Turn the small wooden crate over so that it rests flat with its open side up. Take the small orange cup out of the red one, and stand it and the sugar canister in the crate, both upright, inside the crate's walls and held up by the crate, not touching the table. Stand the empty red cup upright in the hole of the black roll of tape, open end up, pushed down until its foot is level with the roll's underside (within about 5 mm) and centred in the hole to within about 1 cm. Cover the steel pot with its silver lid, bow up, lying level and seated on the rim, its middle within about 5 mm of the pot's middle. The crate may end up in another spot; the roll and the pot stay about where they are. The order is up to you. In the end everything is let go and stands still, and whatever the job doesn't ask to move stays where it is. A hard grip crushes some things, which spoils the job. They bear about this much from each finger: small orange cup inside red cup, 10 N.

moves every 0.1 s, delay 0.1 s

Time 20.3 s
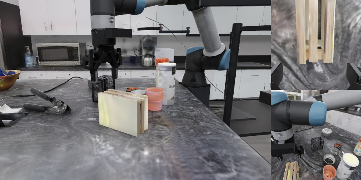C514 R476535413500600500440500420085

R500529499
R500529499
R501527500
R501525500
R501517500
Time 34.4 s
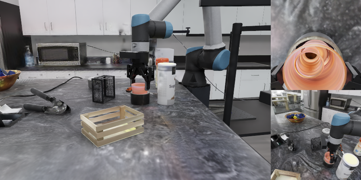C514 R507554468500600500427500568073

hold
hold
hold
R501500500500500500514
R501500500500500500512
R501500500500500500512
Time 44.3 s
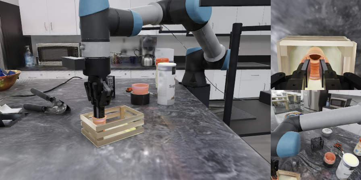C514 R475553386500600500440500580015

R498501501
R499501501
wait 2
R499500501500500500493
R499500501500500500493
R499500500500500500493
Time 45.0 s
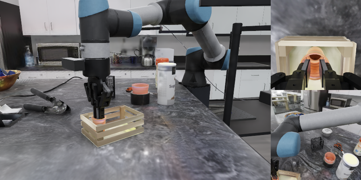C514 R475554386500600500440500580012

hold
hold
hold
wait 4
R500486500
R500473500
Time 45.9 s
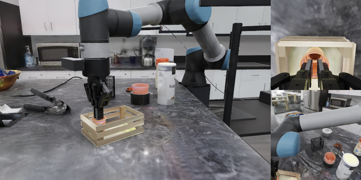C514 R474553386500600500440500580008

R500467500
R500469500
R500479499
R499487499
R499494499
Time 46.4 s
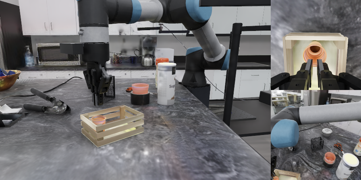C514 R475544386501600501440500580008

R500495500
R500496500
R500495500
R500496499
R500497500
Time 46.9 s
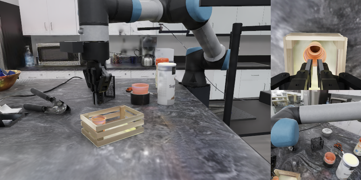C514 R474543386501600500440500580008

hold
hold
hold
hold
R508489510500500500540
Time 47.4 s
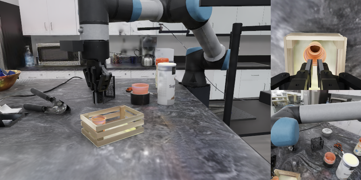C514 R474543386500600500440500580008

R516477520500500500540
R526462534500500500540
R529456541500500500540
R534456548500500500540
R536460550500500500540
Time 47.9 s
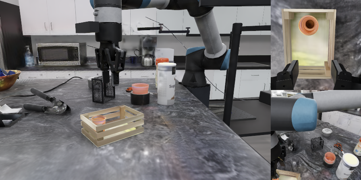C514 R484529398501600500440500580051

R539469553500500500528
R540475555500500500516
R542485557
R542491558
R543497559
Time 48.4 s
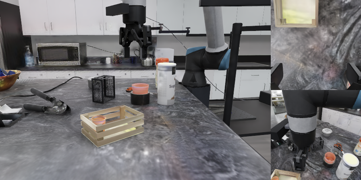C514 R503517423501600500440500580085

R543499559
R543500559
R543501559500501501500
R541501557
R540501555
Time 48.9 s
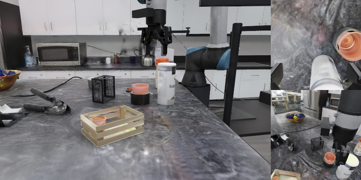C514 R523516450500600500441500580085

R530501542
R522501530
R510501514
R505501506
R500502501
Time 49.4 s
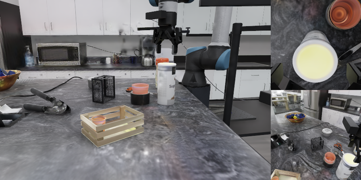C514 R534516465499600500441500581085

R500502501
R500502501
R500502501
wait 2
R502513501
R504525502
R504532502
R503531502
R502529500
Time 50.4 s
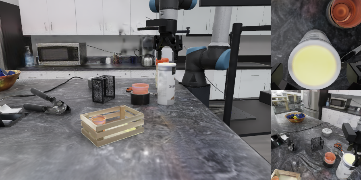C514 R535524466500600500441500581085

R501529500
R500525499
R500523500
R501513500
R501506500
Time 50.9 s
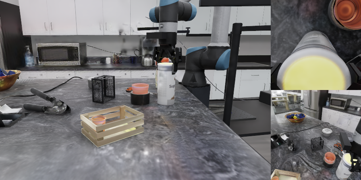C514 R535536466500600500441500581085

hold
hold
R500501499500500500460
R500501499500500500460
R500500499500500500460
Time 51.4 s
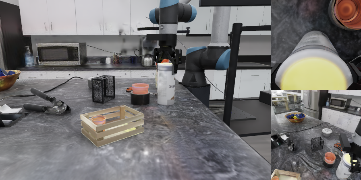C514 R535536466500600500441500581079

R501498500500500500460
R500498500500500500460
R500498500500500500460
hold
R499498499
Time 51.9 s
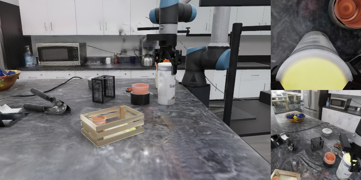C514 R535536466500600501441500581074

R499498499
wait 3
R500481499
R499464498
R488452482
R477455466
R466471448
R462487442
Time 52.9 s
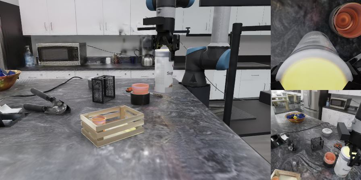C514 R530520458500600500441500581074

R460498437
R460499437
R460499437
R459500438
R459499438
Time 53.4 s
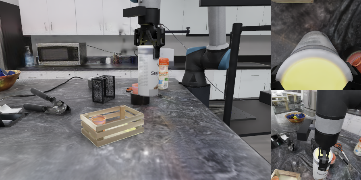C514 R511517430500600500441500581074

R459500437
R461500439
R463501441
R472501455
R480502467
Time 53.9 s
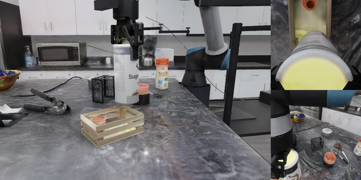C514 R493515402500600500441500581074

R491503485
R497504494
R501504500
R501503500
hold
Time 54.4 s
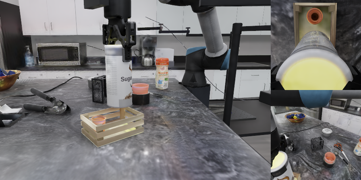C514 R489516397500600500441500581074

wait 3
R500515500
R500528500
R500538500
R500539500
R500534500
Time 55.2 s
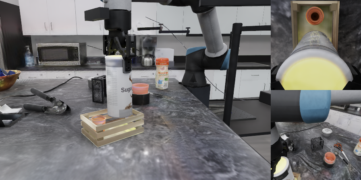C514 R489525396500600500441500581074

R500527500
R500517500
R500512500
R500506500
R500503500
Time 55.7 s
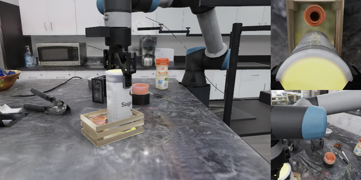C514 R489534396500600500441500581074

hold
hold
R500501500
R500502500
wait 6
R500501500499500500514
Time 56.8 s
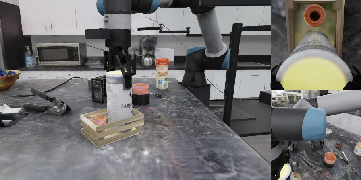C514 R489535396500600501441500581074

R500501500499500500512
R500500500500500500512
R500498500500500500508
hold
hold
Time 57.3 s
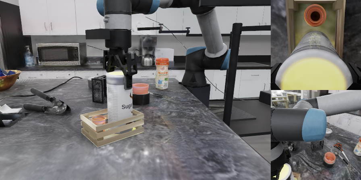C514 R489536396500600500441500581085

hold
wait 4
R499484501
R499470501
R499453500
R499447500
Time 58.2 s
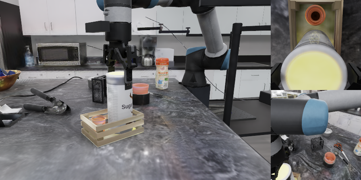C514 R489529396500600500441500581085

R499454500
R500467500
R500485500
R500493500
hold
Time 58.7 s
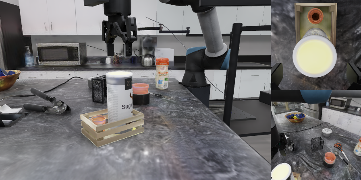C514 R489514396500600500441500581085

hold
hold
hold
hold
hold
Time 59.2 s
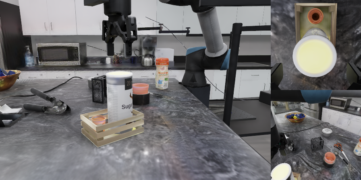C514 R489514396500600500441500581085

hold
hold
hold
hold
hold
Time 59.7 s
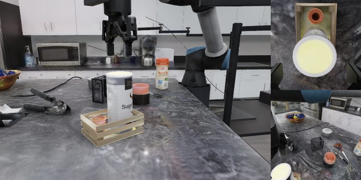C514 R489514396500600500441500581085

hold
hold
hold
hold
hold
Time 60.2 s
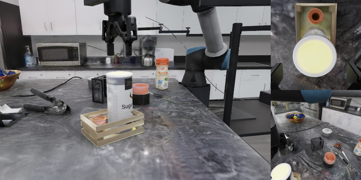C514 R489514396500600500441500581085

done
